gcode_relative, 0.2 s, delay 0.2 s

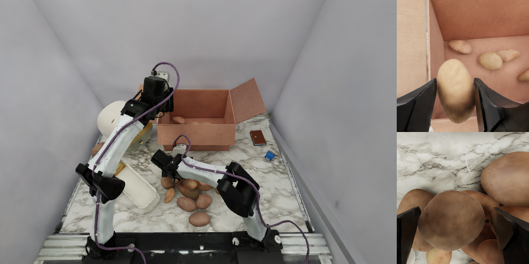R 304 25 70, 56 -3 -83, -9 -100 -3, 91. L 524 63 336, 89 -11 -44, -12 -99 0, 46. Camera -59 -59 851, 62 -3 -78, -5 -100 0

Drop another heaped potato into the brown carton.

T1 G91 G1 X0.0 Y0.6 Z-1.2 A-0.1 B-0.2 C0.0 S50.2
T2 G91 G1 X10.6 Y-7.3 Z-21.7 A0.0 B-0.2 C-0.1 S0.1
